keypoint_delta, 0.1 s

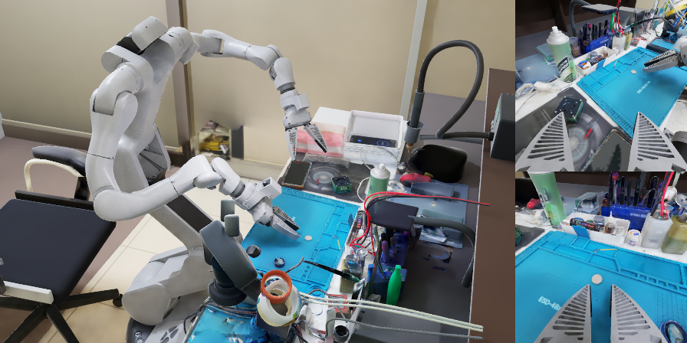R 119 1201 1416, 73 68 0, 0 1 -100, 34. L 187 1113 1740, 30 67 -67, -91 -1 -42, 119. Camera 1244, 0 56 83, 100 0 0

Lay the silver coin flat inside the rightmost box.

R511501502500501504500500495 L500500500496500498504500502
